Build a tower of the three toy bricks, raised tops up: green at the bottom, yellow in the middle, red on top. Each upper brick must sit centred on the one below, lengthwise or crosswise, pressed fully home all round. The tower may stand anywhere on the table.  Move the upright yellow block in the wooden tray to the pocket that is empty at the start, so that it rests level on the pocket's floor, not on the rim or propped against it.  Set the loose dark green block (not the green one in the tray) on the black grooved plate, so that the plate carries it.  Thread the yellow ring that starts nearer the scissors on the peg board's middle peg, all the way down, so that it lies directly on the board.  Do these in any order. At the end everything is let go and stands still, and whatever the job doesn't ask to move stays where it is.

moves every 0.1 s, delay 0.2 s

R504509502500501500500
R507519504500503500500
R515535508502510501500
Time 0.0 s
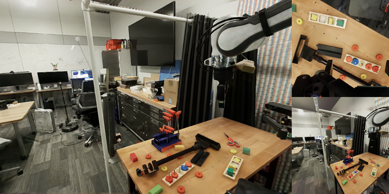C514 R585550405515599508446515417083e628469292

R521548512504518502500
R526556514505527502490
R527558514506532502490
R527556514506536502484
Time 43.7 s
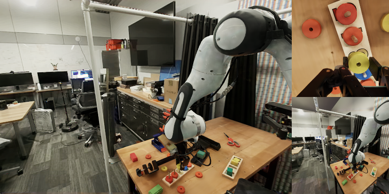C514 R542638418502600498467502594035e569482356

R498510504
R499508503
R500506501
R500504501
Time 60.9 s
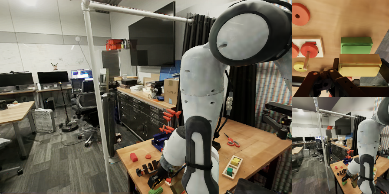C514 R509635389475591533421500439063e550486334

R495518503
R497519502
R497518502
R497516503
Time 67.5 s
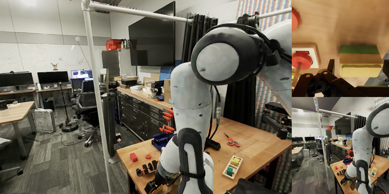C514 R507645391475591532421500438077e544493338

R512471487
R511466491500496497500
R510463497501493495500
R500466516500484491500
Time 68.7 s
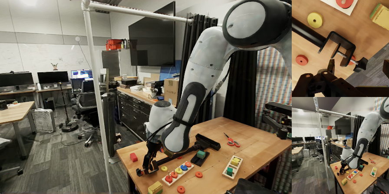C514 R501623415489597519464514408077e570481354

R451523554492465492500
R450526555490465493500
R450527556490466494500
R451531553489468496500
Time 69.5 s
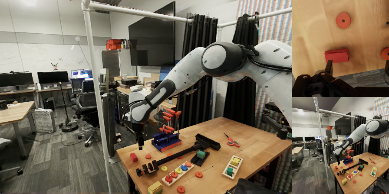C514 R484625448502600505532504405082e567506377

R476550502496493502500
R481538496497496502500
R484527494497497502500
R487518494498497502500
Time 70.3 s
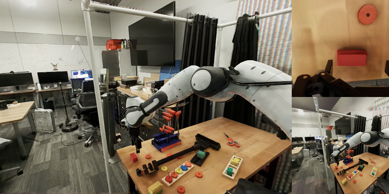C514 R480636453501600501540501408082e562522382

R492513495
R494508499
R498502501
R500498502
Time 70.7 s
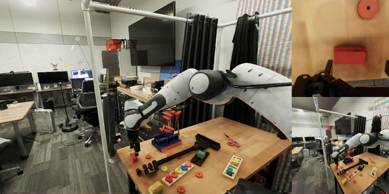C514 R477641451501600500542499409082e561524381

R500496501
R501496499
R501497498
R502498497
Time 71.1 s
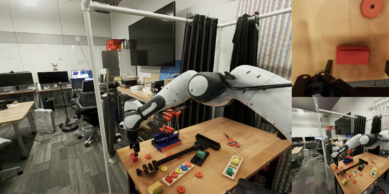C514 R477640452500600500542500409082e560526382

R502498497
R503498498
R503498498
R503498498
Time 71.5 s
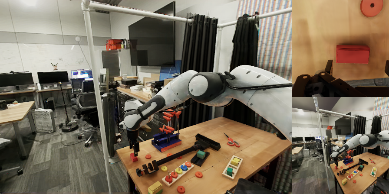C514 R477640452500600500541500409082e560526382

R502501500
R500505501
R499508502500501500500
R497511503
R496518503
R494526503
R493529503
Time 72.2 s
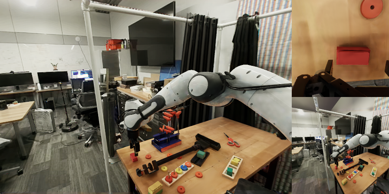C514 R477641452500600499541499409082e560526382

R491530504
R490525506
R490520507
R490514508
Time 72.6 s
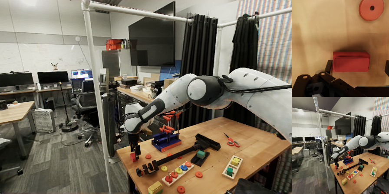C514 R478648451502600498541497409082e559530382

R490510508
R491510506
R492510506
R492510505
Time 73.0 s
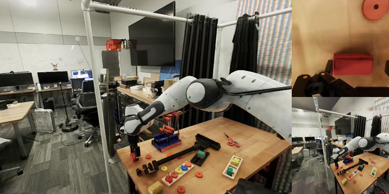C514 R478648451501600498541498409082e559532382

R492510505
R492509505
R494506505
R496502504
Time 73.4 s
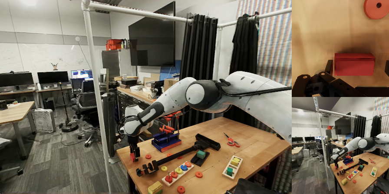C514 R477650452501600499541499409082e558533382

R499499503
R501497502500500500460
R502497500500500499460
R502498499500500499460
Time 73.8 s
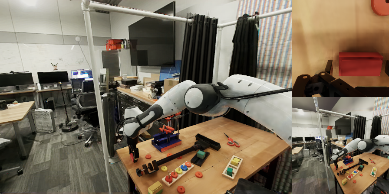C514 R475651453499600500540500409082e558536382

R503499498499500499460
R503499497499500499460
R503499497499500499460
R503499497499500499460
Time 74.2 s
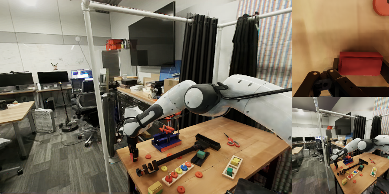C514 R475651453499600500540500409064e558536382

R503499497
R502499498
R502499498
R502499498
R502491498
R501483498
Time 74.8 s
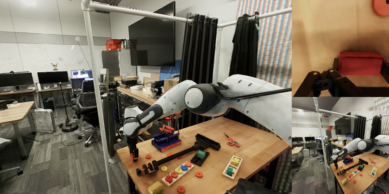C514 R475651453500600500540500409064e558535382

R501473498
R501466496500502500490
R508461481499509501490
R515459467499517501490
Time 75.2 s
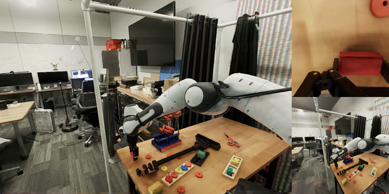C514 R475646454501600500541500409064e558531381

R525462451498526501490
R531464440499531502490
R537469433499535501490
R541473430500536501490
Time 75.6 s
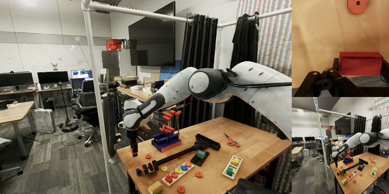C514 R478636445501600499522498402064e561517379

R543475430500537500490
R542476432501538501490
R540477434502538501490
R538478436503538501490
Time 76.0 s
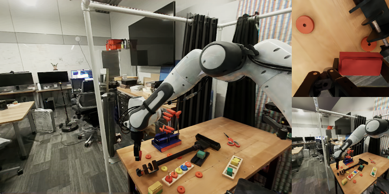C514 R489630423501600496481496402064e567496369

R536479436503538500490
R534480436503539501490
R531483440503537501490
R529487444504535501490
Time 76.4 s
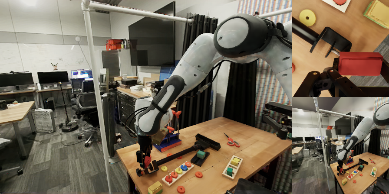C514 R499627407502600496450498413064e570484360

R523498456504529502490
R517507466504523502490
R509514480503515503490
R502517492503509503490
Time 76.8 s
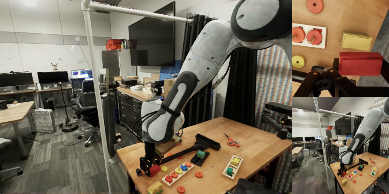C514 R508627391503600498426501433064e572477350

R497511500503505503490
R493507503502503503490
R492503503502502503490
R491501503502501503490
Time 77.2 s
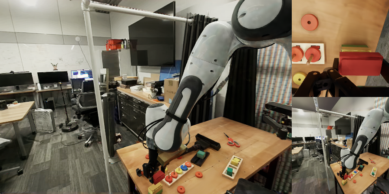C514 R510630389503600498422501437064e571477349

R490501503502501503490
R490501503502501503490
R492501502502501502490
R495502501
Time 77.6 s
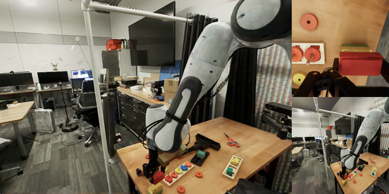C514 R509630389501600499422500437064e571477349

R497501501
R499501502
R500500502
R500500502
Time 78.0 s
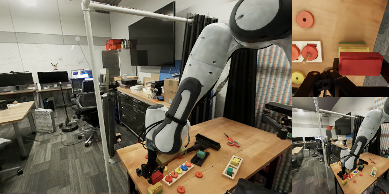C514 R508631389500600499422500438064e571478349

R500500502
hold
hold
hold
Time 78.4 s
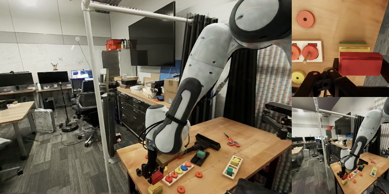C514 R508631390500600500422500438064e570478350

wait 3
R501506499
R501512499
R501515498
R500517499500499501490
R499515499
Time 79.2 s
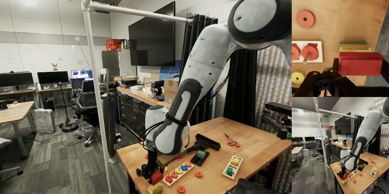C514 R508633389501600500422500438064e569479351

R499512500
R499509500
R498507501
R498505500
